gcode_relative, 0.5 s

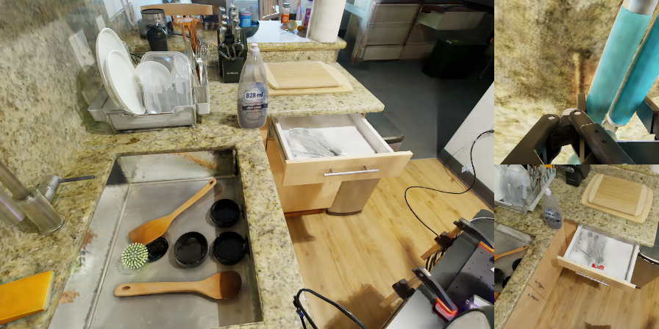R 147 619 51, 11 46 -88, -89 43 11, 54. Camera 263 614 504, 58 -44 -68, -59 -80 2

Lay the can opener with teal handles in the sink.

G91 G1 X13.7 Y-8.1 Z0.1 A0.2 B0.1 C0.1 S14.4
